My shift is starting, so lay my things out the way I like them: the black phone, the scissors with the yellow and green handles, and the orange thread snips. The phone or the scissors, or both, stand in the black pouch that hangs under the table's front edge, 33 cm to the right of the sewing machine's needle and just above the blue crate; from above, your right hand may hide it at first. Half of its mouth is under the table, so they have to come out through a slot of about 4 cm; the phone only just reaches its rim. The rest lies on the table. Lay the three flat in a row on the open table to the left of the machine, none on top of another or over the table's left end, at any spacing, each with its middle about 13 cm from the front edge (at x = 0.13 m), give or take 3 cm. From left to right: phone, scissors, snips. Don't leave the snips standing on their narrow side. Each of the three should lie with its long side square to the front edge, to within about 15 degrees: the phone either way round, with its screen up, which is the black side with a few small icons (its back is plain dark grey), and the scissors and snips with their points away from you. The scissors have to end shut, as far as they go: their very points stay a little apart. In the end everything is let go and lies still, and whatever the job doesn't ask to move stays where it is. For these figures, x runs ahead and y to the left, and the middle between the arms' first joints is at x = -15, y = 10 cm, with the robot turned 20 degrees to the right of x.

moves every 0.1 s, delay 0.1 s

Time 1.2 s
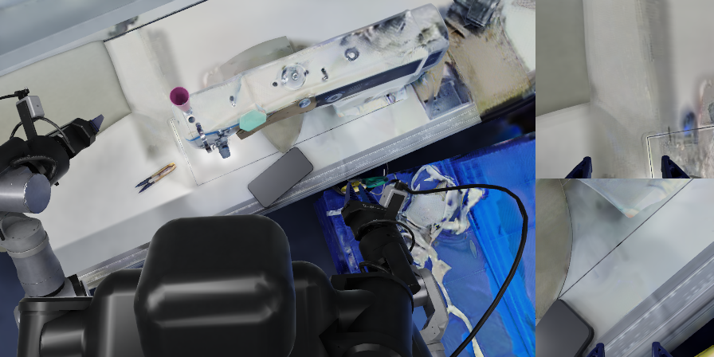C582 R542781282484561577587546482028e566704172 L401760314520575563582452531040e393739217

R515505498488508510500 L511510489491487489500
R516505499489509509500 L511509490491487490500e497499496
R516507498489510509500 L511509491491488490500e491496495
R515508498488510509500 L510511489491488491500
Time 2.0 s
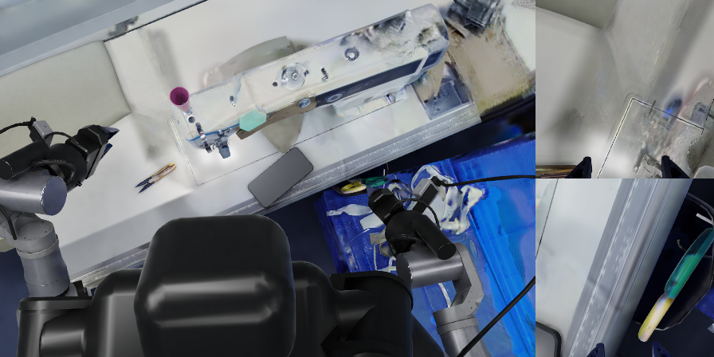C582 R553788279484581556561553441028e576704181 L409769306521583551545445571040e394739215

R514510498488512507500 L509513490490486491500
R514510498488511507500 L509512492491486491500e498499498
R514510499489511507500 L509512492491485492500e493497497
R513509499490510505500 L508514490490486493500
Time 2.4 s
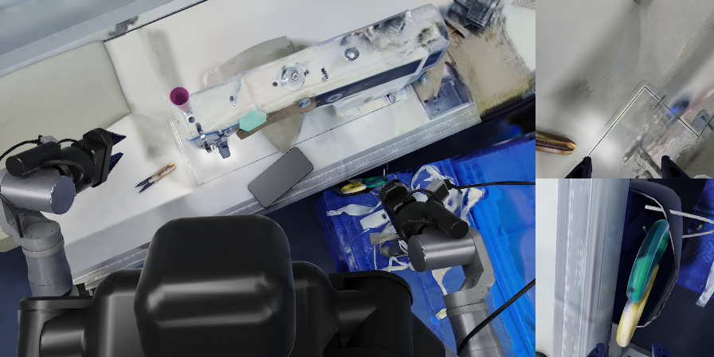C582 R558792278483588544543547423028e579706187 L412773302522587544521452585040e394739214

R511508499491509504500 L509514490490486493500
R506504500496505502500 L509513491490485493500e499499498
R503501501 L509512492491485493500e494497498
L508513490491486494500
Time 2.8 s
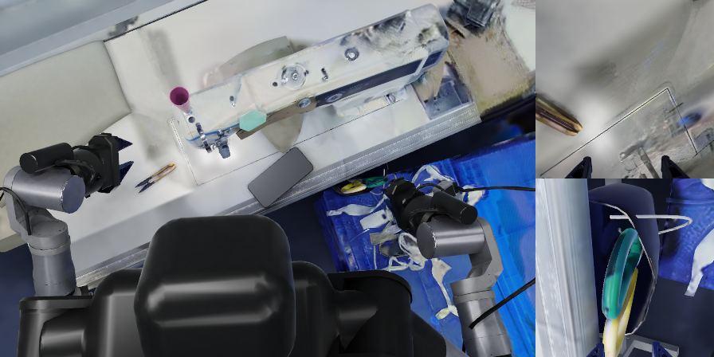C582 R561794277483591539536542417028e581707190 L415779299522590536496463593040e395740214

L509514490490485494500
L509513490490484494500e500500499
L509512492491484494500e494498499
L508513490490485495500
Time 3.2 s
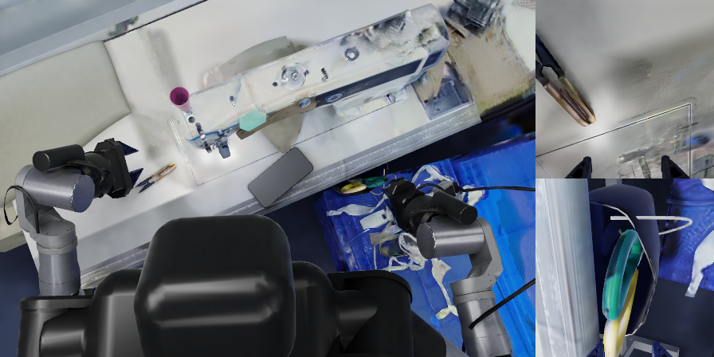C582 R561794277484591539536542417028e581707190 L419784295523593529471478593040e395740213

L508513491491486495500
L506508495495492497500e493497500
L505506495495493498500e486495500
L504507494494492498500
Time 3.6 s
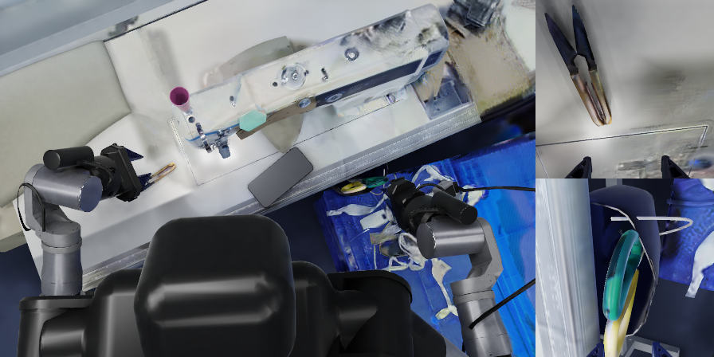C582 R561794278484591539535542417028e581707190 L421787292523594524456488589040e395740213

L506507495495493497500
L504505497496494498500e493497501
L502503498497496499500e487494501
L502503498498497499500
